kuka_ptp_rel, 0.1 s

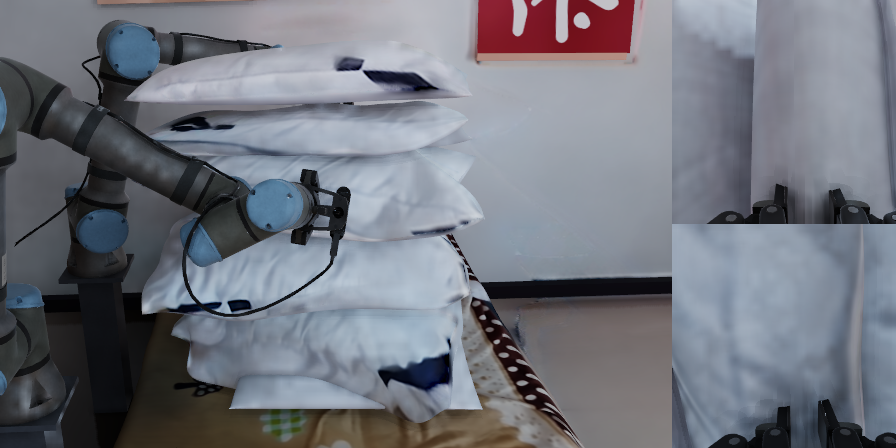R joints -93 -98 -111 -33 157 34, 547 -231 490, 25 90 -36, -18 -32 -93, 21. L joints -68 -105 -85 -120 28 51, 595 147 498, 7 -94 -34, -12 -34 93, 26. Camera 487 -1535 950, 7 93 -35, 100 -8 0

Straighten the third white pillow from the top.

R: PTP_REL {A1 0.22, A2 -0.50, A3 1.32, A4 -3.16, A5 0.24, A6 -2.40}
R: GRIP(0.3)
L: PTP_REL {A1 0.63, A2 1.27, A3 -1.61, A4 1.17, A5 -0.26, A6 -0.90}
L: GRIP(0.1)
